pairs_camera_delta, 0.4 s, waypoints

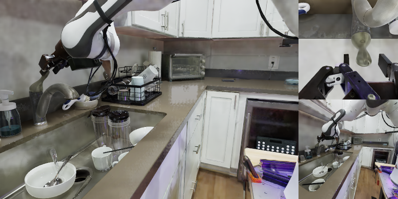R -383 -106 749, -72 53 46, -40 23 -89, 53. Camera 302, 1 -97 -24

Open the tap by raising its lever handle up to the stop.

position x=-16 y=+7 z=+8 rotation rx=-0.8 ry=+1.4 rz=+0.0 grip=-6
